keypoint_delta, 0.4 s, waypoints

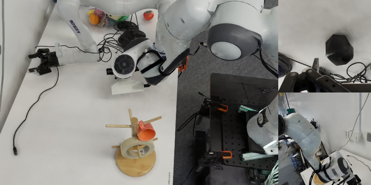R -77 984 730, -8 84 54, -99 1 -15, 87. Camera 1066, 0 85 53, 100 0 0

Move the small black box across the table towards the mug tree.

R492560541498499500506499504
